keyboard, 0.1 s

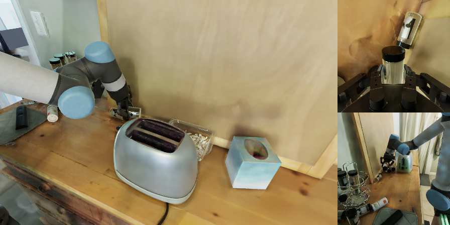R -145 429 616, 18 93 31, 7 -33 94, 40. Camera 526, 3 57 82, 100 -5 0

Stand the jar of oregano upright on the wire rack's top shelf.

> a7 r3 w4 i2 e2 j1 x40
